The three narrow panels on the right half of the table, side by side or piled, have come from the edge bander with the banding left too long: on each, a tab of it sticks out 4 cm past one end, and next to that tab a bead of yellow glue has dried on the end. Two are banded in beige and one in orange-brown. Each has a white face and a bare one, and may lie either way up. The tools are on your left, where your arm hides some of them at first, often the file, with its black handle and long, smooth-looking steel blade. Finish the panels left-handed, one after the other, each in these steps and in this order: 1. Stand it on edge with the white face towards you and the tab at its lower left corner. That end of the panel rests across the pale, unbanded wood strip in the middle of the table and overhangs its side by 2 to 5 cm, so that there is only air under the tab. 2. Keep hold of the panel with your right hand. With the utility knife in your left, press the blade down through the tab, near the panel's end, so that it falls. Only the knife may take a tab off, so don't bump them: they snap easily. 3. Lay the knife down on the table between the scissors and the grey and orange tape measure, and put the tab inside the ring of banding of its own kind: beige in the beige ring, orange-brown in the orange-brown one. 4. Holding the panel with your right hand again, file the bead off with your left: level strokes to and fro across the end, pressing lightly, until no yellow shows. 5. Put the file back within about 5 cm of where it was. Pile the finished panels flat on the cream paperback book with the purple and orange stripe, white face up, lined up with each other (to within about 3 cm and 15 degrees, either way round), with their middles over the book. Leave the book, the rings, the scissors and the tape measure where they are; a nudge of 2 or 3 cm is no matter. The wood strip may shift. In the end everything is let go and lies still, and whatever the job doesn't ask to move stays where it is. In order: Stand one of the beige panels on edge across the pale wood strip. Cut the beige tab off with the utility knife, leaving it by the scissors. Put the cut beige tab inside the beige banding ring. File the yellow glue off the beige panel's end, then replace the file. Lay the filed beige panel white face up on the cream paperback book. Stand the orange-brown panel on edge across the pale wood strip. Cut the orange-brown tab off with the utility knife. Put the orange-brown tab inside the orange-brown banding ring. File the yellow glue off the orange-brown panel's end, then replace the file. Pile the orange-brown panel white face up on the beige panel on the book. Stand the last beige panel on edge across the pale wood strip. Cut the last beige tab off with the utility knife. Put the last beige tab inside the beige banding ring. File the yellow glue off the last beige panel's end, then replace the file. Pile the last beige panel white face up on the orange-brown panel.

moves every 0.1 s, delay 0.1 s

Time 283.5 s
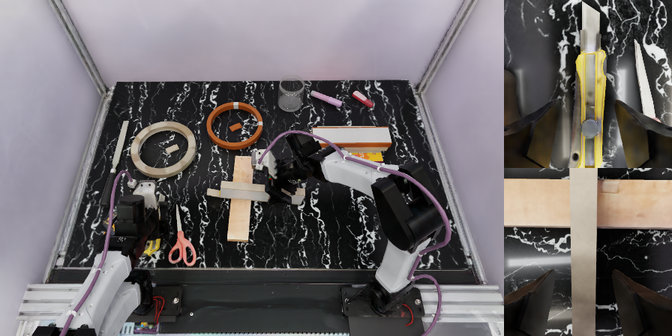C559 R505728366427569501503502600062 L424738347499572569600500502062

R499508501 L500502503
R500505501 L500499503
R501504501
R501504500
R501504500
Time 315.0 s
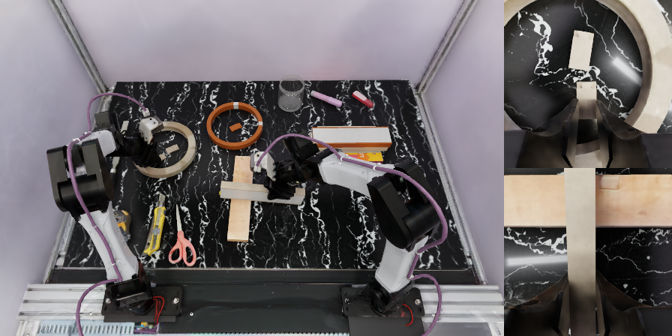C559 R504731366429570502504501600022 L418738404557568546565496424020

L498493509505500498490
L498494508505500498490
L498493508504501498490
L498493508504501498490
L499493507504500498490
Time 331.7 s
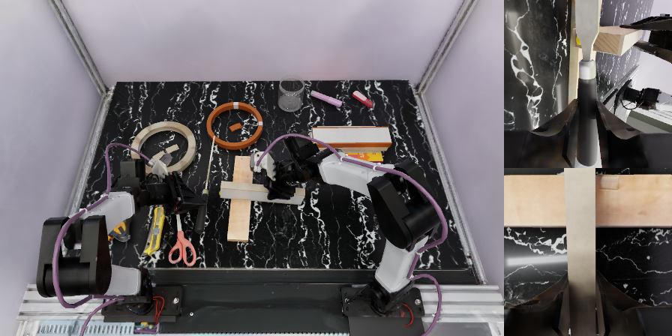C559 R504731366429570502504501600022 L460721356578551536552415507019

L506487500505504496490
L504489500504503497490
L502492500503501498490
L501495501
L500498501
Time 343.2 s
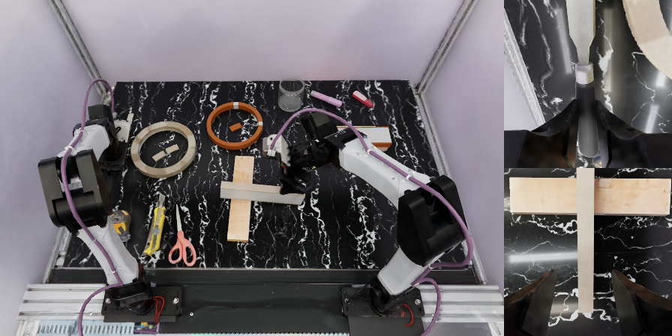C559 R512711365428570501503501600060 L388732384478594526597524495019

L482510497500496511490
L483510496499496511490
L483509495499496511490
L484510494499496511490
L484510494499496511490
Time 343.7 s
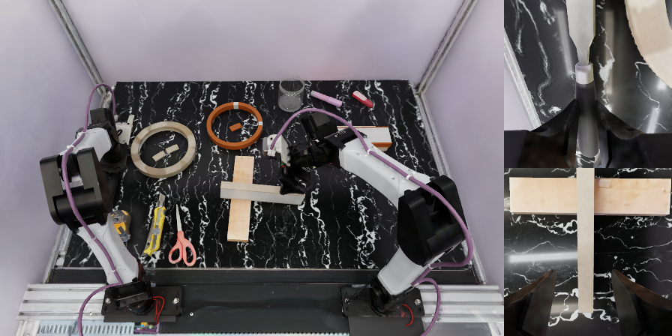C559 R512711365428570501503501600060 L387735385477593527597525495019

L484507494499496510490
L484505494499496510490
L484503494499496510490
L484502494499495510490
L484502493498495510490
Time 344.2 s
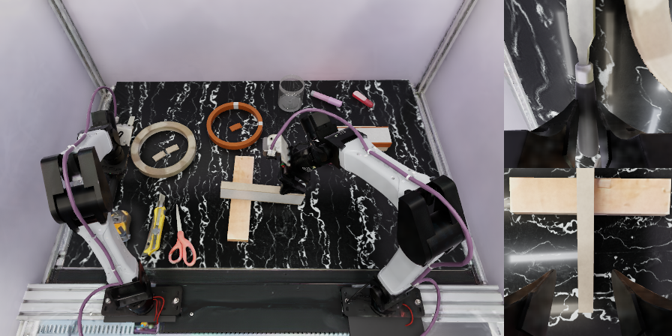C559 R512711365428570501503501600060 L387737385477593528597526495019

L485502492498495510490
L486501493498496509490
L488500494498496508490
L490498497499497507490
L492497499500498505490
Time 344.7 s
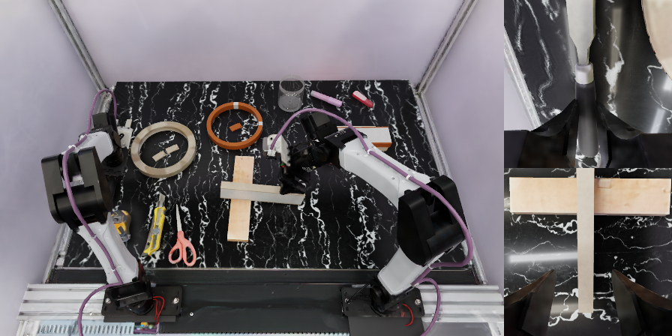C559 R512711365428570501503501600060 L385738384471592526595531497019

L495498499500499503490
L498499499
hold
hold
hold
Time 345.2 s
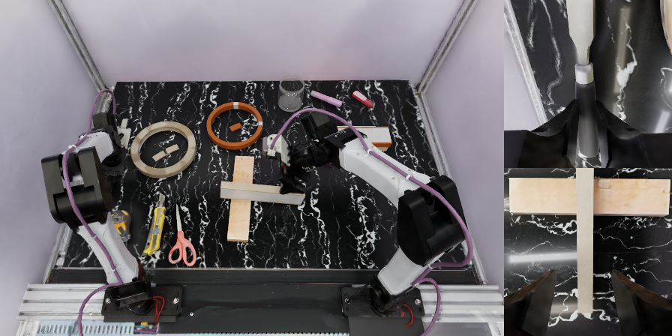C559 R512711365428570501503501600060 L383738384467591525594535498019

hold
R502497501497503499527 L501500500500500499521
R503493501495507498527 L502500500500500499521
R506486503491513497519 L502498500500500499520
R509480504487518495500 L502496500
R513482504485521494500 L503481499
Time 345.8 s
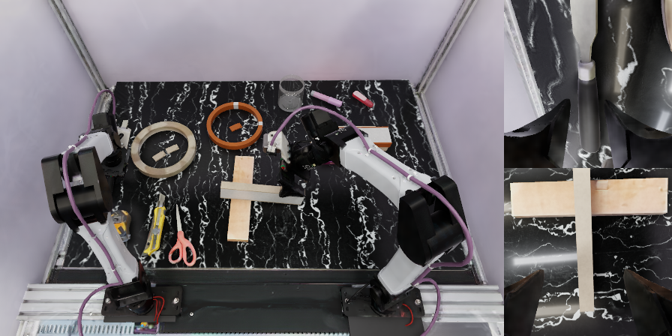C559 R512709366428569503508504600087 L383738384467591525594535498039

R515487503483523492500 L504466498
R515497499485519492500 L504463498
R514501498485519492500 L506451499
R514503499485519492500 L508446497
R513502501486518492500 L509450495500501499500
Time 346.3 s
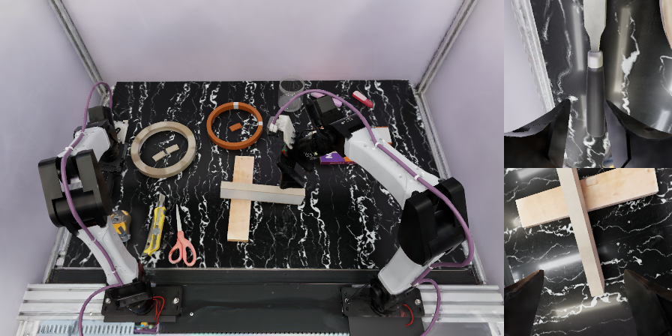C559 R515703367431572507528517594087 L383730384467591525594535498039

R513500503486521492500 L519460496499507496500
R514501504485523492500 L528471496497512493500
R515503503483526492500 L540484497496519490500
R516503504482527491500 L548491501496524488500
R516502504482528492500 L552494502497527486500
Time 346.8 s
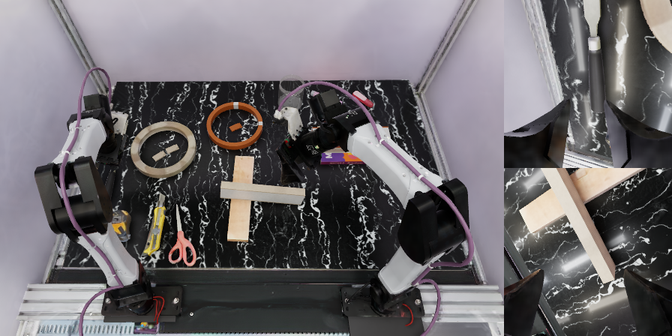C559 R518700368436576512549528582087 L388720384472592526594532490039

R515502504483528492500 L552495502498528485500
R516502503483529492500 L553495499498529485500
R516502503483529492500 L554495497499529484500
R515501504484529492500 L556495495499529484522
R515501505484529492500 L557497492499530484522
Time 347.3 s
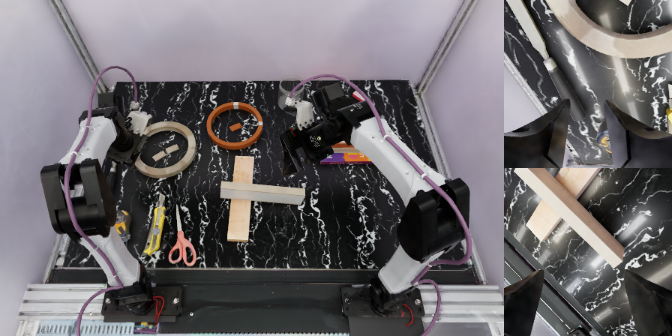C559 R521697370443581517572538559087 L403720386493595530591519463042

R515501505484530492500 L557498489498530484517
R516500505485530493500 L558498487498530483500
R517499504485530493500 L558495486499530483500
R517498504486530493500 L558494485500529482500
R516497505486530493500 L558492482500529482500
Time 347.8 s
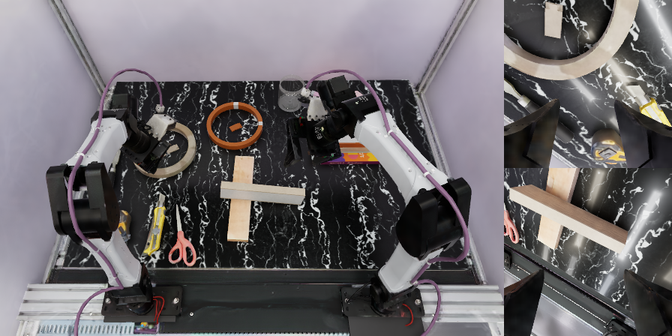C559 R525694371452585521586542527087 L419720386516594529577507436062

R516497505487531493500 L558491481500529481500
R516498505487531493500 L558490479501529481500
R517498504487531493500 L558490477501529480500
R518497505487531494500 L558488475501529480500
R518498505488531494500 L558486474501529479500
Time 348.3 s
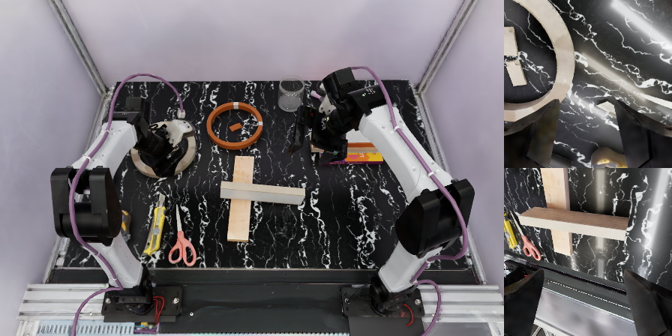C559 R528690373460588525590543494087 L435719383538589524555499416062

R519498505488532494500 L558484473502529479500
R519498505489532494500 L558483470502528478500
R519498505489532494500 L557481468502528478500
R520498506490532493500 L556479467502527477500
R521499505490531493500 L552478466502526477500
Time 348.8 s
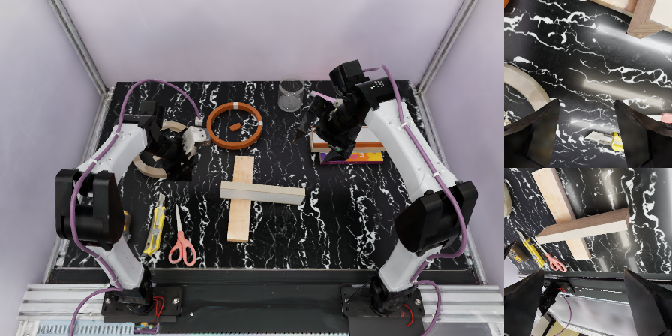C559 R531685375469591528582541460087 L451717378558580514527497404062

R520500505491528493500 L547479467501523478500
R519502504492524493500 L541480469500520480500
R518503503493522494500 L536485473499516483500
R517505503494519494500 L532490476498512486500
R516505503494517494500 L528493478498509488500
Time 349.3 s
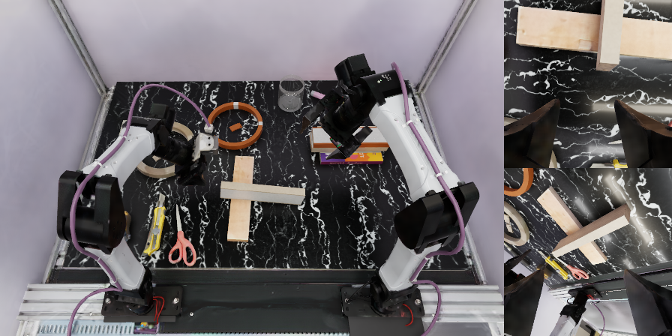C559 R535682377476593529568537437087 L463714373572570503505499400062

R515504503495514493500 L525493481498507489500
R514503503496513493500 L523491486499506490500
R513505502496511493500 L521490488499506490500
R515506502495512493500 L520492489499505491500
R515505502495513493500 L520495488498504491500
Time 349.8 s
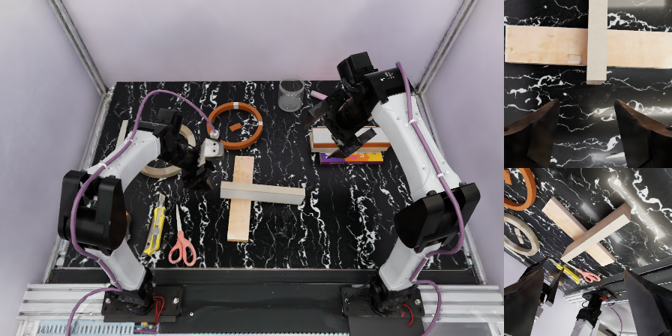C559 R537681377480594529559535428087 L468715370574567500500499400062

R515504503496512493500 L518496488497504492500
R513506502496510493500 L516493488497503492500
R512508501496507493500 L514491489496502492500
R511508501497505493500 L513491489496502493500
R511509501497504493500 L512491488495502493500
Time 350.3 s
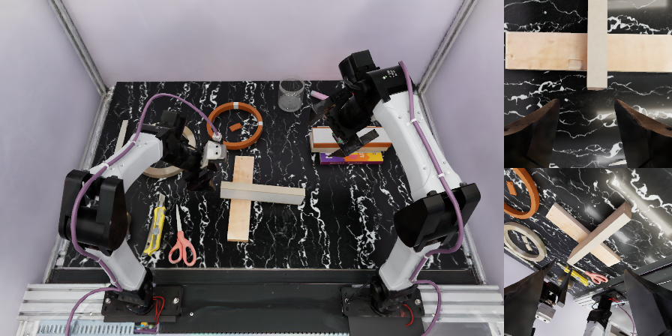C559 R538680378483594529553534422087 L469716370575566500499501400062

R511508501497503493500 L512490487495503493500
R509507501498503494500 L511491488496502493500
R507505501498502496500 L508492490496502495500
R504502500 L504494493497501497500
R502500499 L502497496
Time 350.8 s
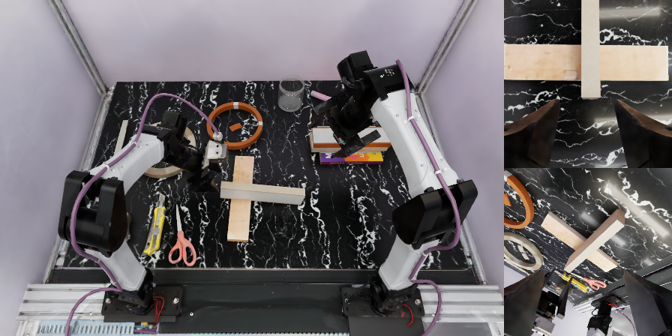C559 R540682378489596527552529420087 L472714368578562497497499400062

L500499498
hold
hold
L499500502
L499499503
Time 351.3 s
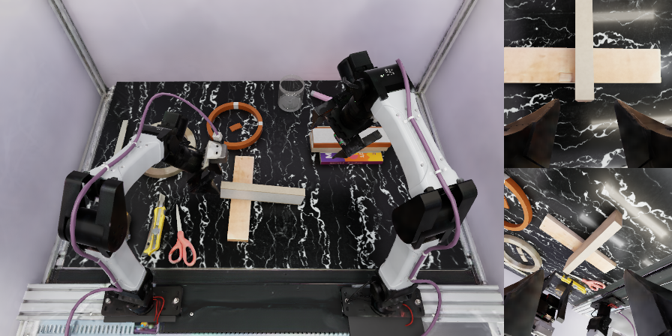C559 R541682378490596527552528419087 L473714367579561495496497400062

L500499503
L500499503
L500499503
L500500503
L499500502
L499501502
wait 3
L499502501
L502511501501499500500
L505520501
L512533500500498500500
